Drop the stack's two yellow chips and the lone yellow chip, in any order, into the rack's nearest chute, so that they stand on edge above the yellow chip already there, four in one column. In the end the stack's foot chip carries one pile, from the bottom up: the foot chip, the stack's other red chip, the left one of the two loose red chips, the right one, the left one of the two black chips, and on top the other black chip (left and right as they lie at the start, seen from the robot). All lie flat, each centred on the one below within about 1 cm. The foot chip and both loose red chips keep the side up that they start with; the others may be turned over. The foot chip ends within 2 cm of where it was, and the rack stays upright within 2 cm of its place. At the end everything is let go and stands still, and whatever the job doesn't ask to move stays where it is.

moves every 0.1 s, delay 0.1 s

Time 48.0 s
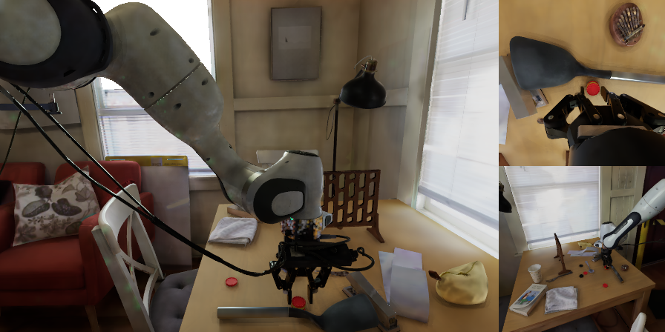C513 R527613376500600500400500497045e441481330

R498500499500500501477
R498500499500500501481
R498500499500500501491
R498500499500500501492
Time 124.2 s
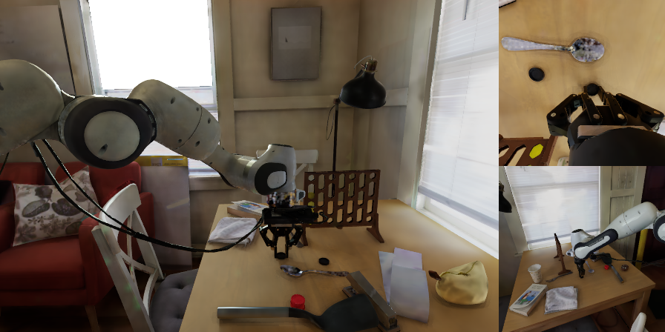C513 R522616429500600500400500497031e438508354

hold
R500490500
R501480500
R501465493
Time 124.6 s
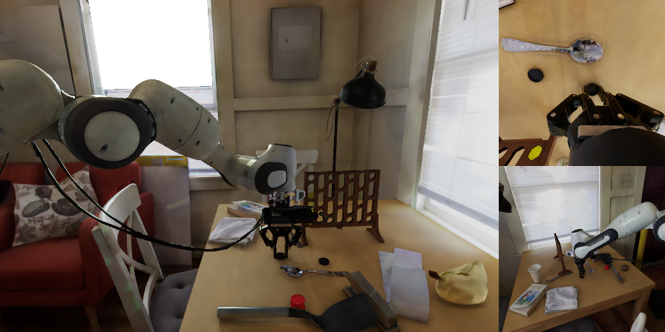C513 R522615428499600499400499497031e438507353

R501452485
R500447461
R498449439
R495460419
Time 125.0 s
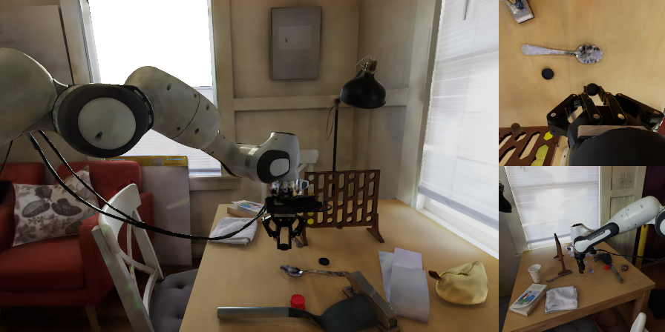C513 R525604424500600500400500498031e438500350

R493471409
R490482410
R488490415
R486497425502498499490
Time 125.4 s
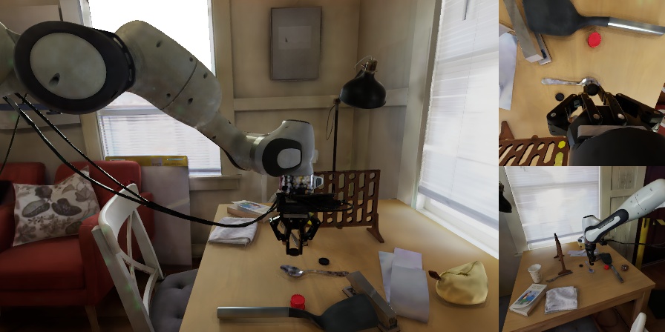C513 R529598399498600498400498499031e438486340

R486500434502498498490
R487504444502498498490
R489507452502498498490
R490510465503498498490
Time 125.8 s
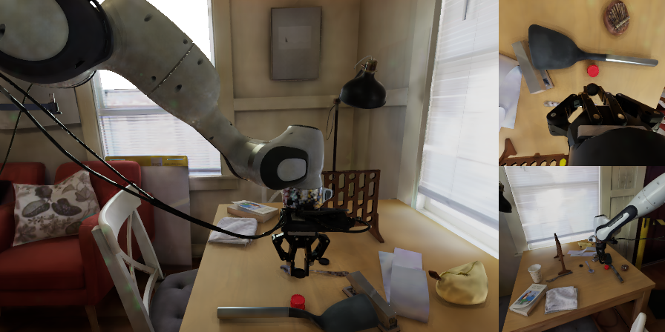C513 R528602382497600497400497498031e438479333

R492513475503498498490
R493511485503498497490
R495509491503499497490
R496504495503499497490
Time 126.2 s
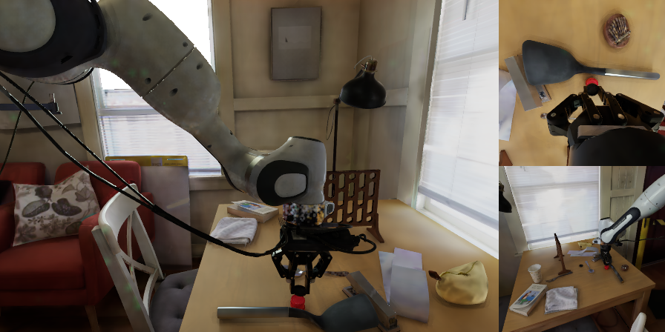C513 R527607377497600498400497498031e439478331

R498501496502499497490
R500499497502499497490
R500498497502499497490
R500498497502499497490
